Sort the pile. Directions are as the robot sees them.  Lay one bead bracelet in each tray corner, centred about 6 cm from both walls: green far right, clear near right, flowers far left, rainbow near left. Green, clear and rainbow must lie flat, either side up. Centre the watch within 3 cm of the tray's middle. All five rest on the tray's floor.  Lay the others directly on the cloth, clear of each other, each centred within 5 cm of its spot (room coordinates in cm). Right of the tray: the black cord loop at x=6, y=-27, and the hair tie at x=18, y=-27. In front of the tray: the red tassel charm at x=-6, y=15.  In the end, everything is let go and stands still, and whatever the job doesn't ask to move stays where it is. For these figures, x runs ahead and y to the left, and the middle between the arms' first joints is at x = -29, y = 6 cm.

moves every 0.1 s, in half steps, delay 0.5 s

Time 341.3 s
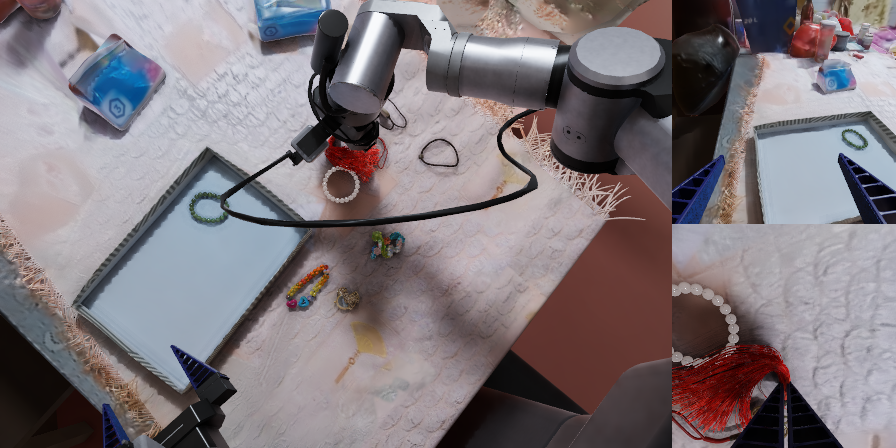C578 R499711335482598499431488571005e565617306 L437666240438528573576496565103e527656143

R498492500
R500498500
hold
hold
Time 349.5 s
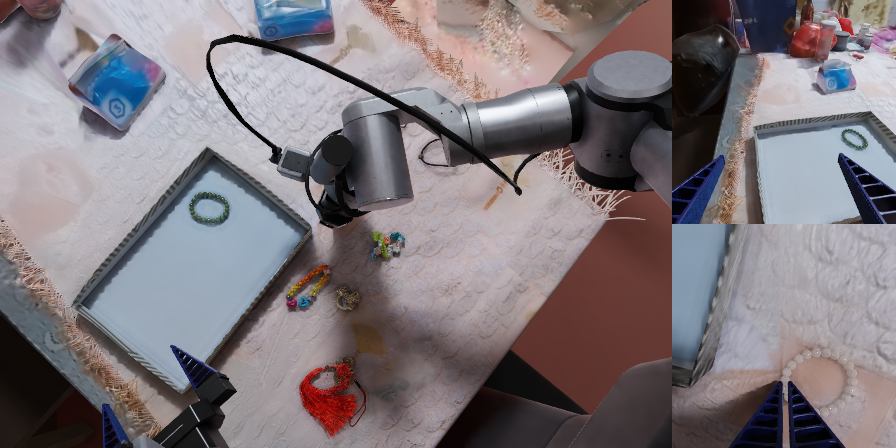C578 R498714307476597509535500594007e574626305 L437665240438528573576496565103e527656143

R494462501
R496482501
R496490501
R498496500
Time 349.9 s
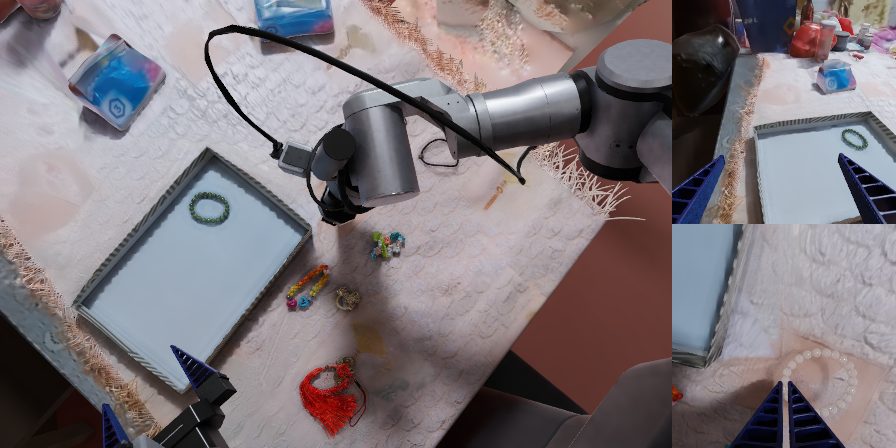C578 R500705307477597509535500594007e575624306 L437665240438528573576496565103e527656143

R498496500
R498496500
R498496500
R498496502
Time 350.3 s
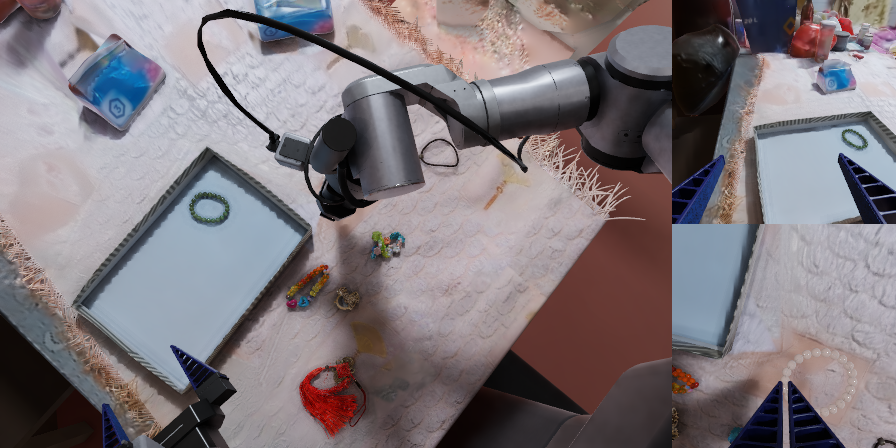C578 R499701307477597509535500594007e575622308 L437665240438528573576496565103e527656143

hold
hold
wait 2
R479500486
R458498472
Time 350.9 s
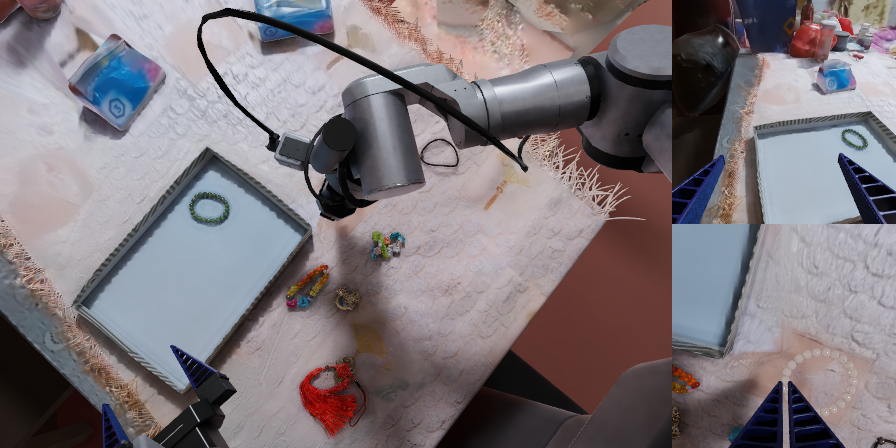C578 R499700307477597509535500594007e575622308 L437665240438528573576496565103e527656143

R422498448
R402498438
R390498428
R391502432
R414534446
R438562463
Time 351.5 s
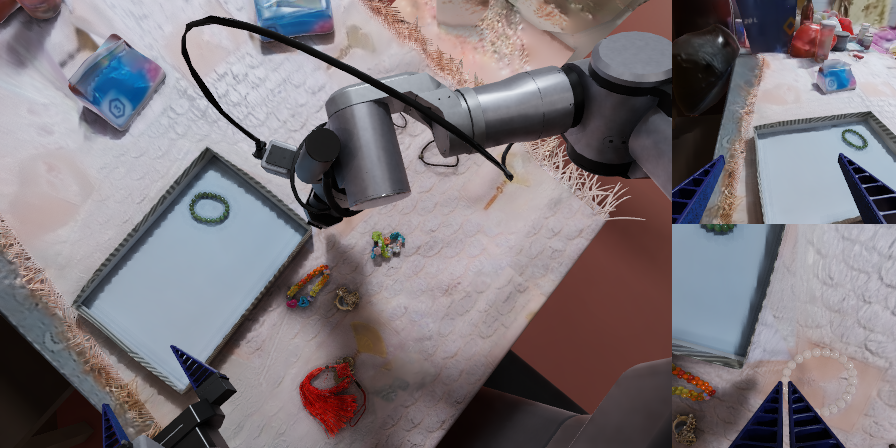C578 R492700303476597509535500594007e568622305 L437665240438528573576496565103e527656143

R476568491
R492554502
R502534508502502498518
R502516502500500498518
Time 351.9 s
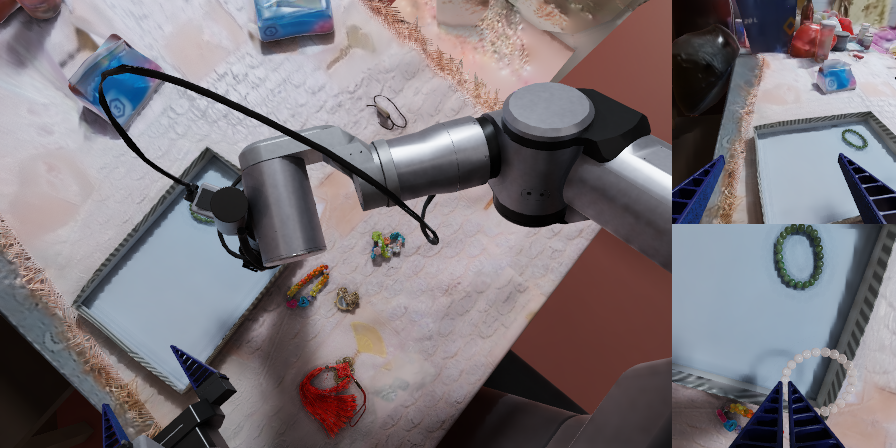C578 R468701286475597508534501594007e547621289 L437665240438528573576496565103e527656143

R498504502500500500513
hold
hold
hold
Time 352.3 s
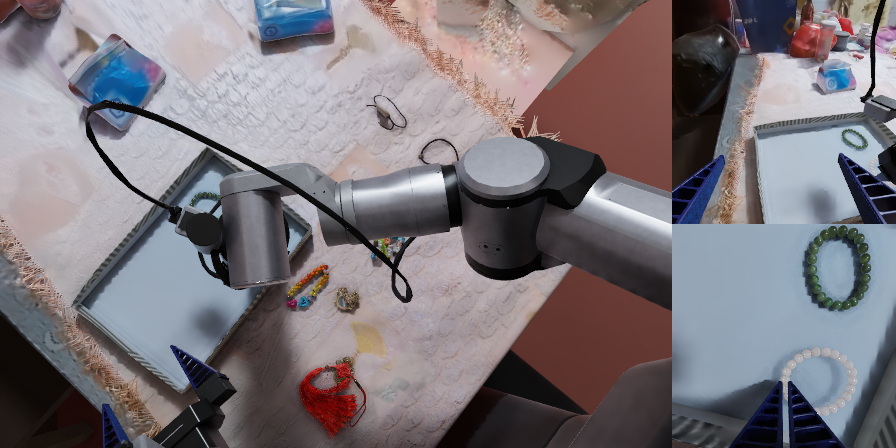C578 R465712285477597509535500594008e540622279 L437665240438528573576496565103e527656143

hold
R500478498 L500500500500500500460
R502456500 L500500500500500500460
R521428512501502504508 L500500500500500500460
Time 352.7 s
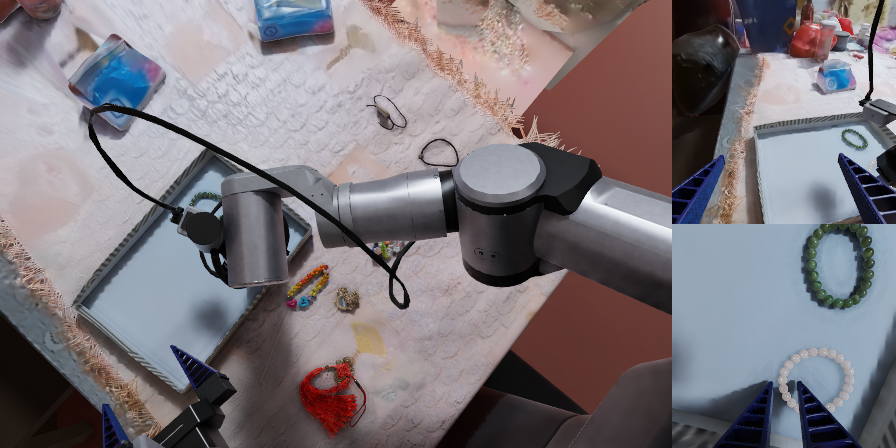C578 R465713285477597509535500594023e539622279 L437665240438528573576496565103e527656143

R543412522504506507508 L500500500500500500476e479492476
R576432542506508511519 L500500500500500500489e474492471
R596454550507512513516 L505500505
R612468561509514513524
R607466556509514515516
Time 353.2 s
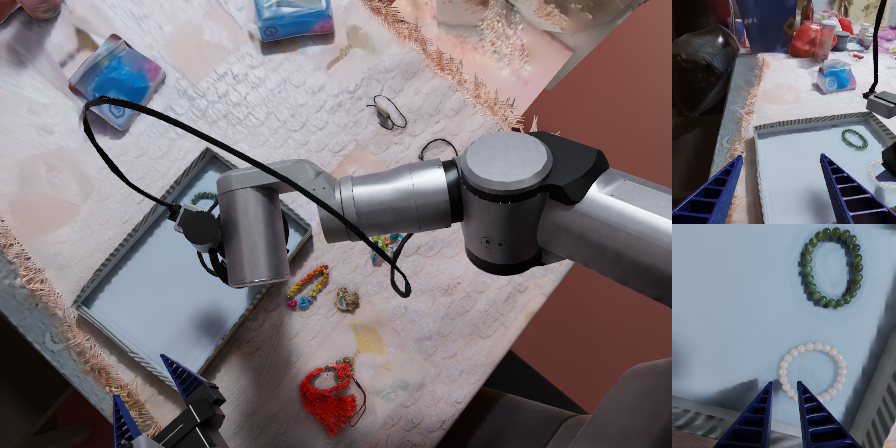C578 R466707286477597509537500593025e542622283 L437665240438528573576496565065e527656143

R609468558509516513523 Le477492478
R607466558507514513516 Le475490476
R608466560507514513523
R603468559509516513516
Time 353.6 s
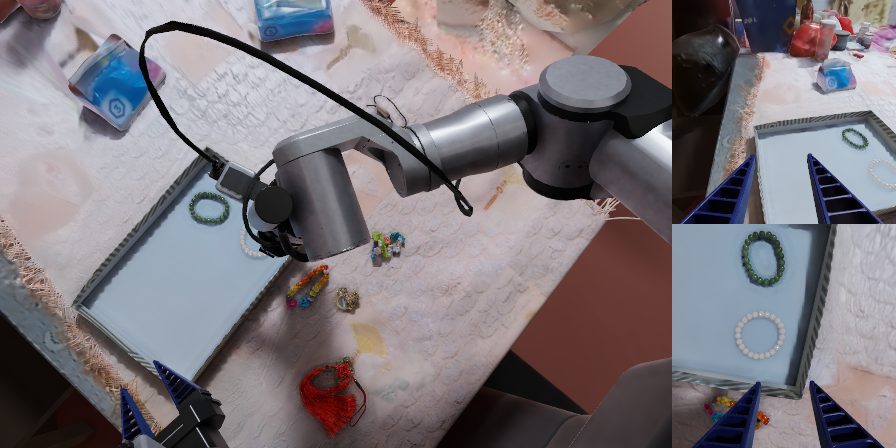C578 R482694296470594516545499589048e561621301 L437666240438529573576496565048e524655140

R589472548508514511518
R575476538506510509511
R552484526504506507510e566476493 Le483494485
R536490519503506504505e543488491 Le483494485
